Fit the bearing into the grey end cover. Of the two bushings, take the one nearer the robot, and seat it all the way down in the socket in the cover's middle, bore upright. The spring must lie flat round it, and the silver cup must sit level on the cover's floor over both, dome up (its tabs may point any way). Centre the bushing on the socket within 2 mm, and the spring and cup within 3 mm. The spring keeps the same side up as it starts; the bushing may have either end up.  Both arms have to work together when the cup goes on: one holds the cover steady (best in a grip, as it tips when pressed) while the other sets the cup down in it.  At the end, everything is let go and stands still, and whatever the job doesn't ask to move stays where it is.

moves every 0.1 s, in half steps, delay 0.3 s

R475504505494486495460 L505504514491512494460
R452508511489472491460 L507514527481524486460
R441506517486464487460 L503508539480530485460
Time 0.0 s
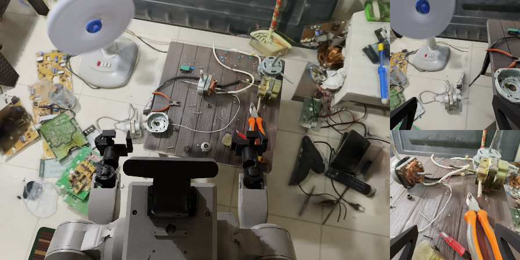C570 R547819370503535593600498498090e537809211 L421822370503539592600499497089e422809213

R448502519491466487476 L490500548484528487476
R450502523491468487492 L498504543483530485492
R445506519488466486500 L501510540480530485500
R446508520487466485500 L498508543478528486500
R448504524488466486500 L495506545481528486500e401492593
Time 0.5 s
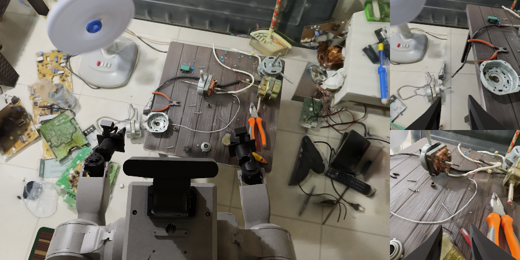C570 R534821371483545588597491523032e551810216 L425825375529551581596484476031e410811224

R449502525488466486500 L496504547481528486500e395482595
R449504525490468485500 L498510543478532486500e393474598
R451502527491468487500 L497514546478532486500e400468606
R449502528489466488500 L492506552481530486500
R450502530490466485500 L491504550479530488500
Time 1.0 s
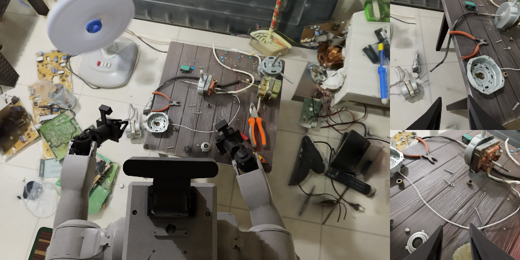C570 R518824373462559572583487554031e569810231 L427828383556558559583464457030e390810243

R451500534491466484500 L491504550479528488500
R448500534490466485500 L494504551480528485500e427440616
R444502532488466486500 L494504551480530485500e432432623
R441502534488464486500e517476630 L489502537487520492500e448444587
R435502536489460484500e508472638 L478494535496508498500e461458556
